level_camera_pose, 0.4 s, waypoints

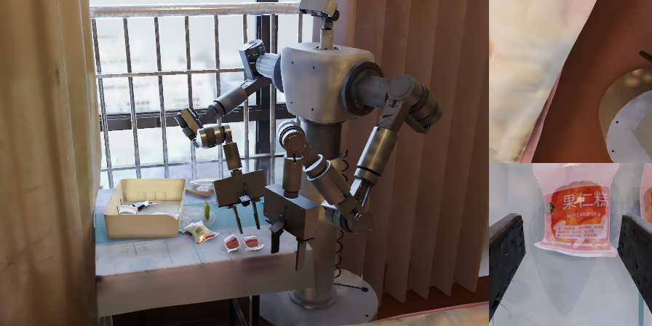R 15 806 1600, 23 91 -33, -95 15 -26, 50. L 112 724 1272, -3 100 0, -57 -2 82, 94. Camera 860, 0 34 94, 100 0 0
R504701650523591467405515474050 L528681568497600500443498582094

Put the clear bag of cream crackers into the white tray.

R500689669527595485414517451094
